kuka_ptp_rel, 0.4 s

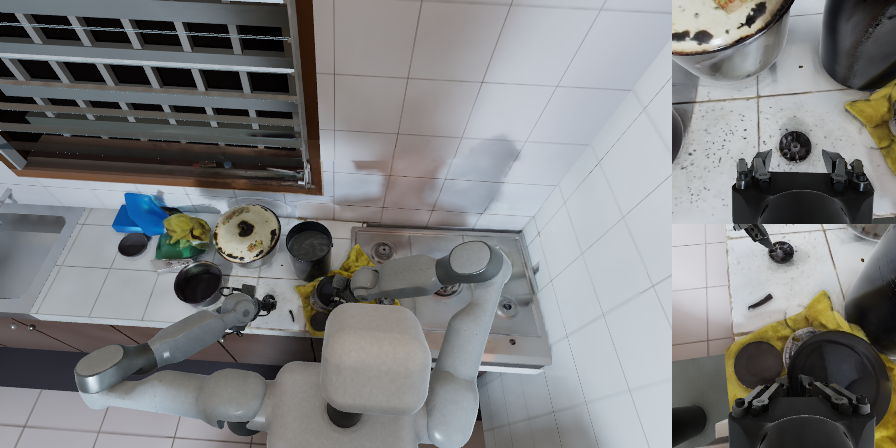R joints 51 72 -107 110 97 -25 0, 393 63 53, 10 38 -92, 99 -13 6, 15. L joints -8 -5 66 -127 -109 29 -44, 393 303 55, 49 -5 -87, -9 -100 0, 66. Camera -112 8 1351, 55 4 -83, 6 -100 0

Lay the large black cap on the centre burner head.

R: PTP_REL {A1 0.21, A2 -0.11, A3 0.03, A4 0.11, A5 0.05, A6 -0.04, A7 -0.05}
R: GRIP(0.0)
L: PTP_REL {A1 -0.22, A2 0.21, A3 -0.17, A4 -0.09, A5 -0.15, A6 0.26, A7 0.04}
L: GRIP(66.7)
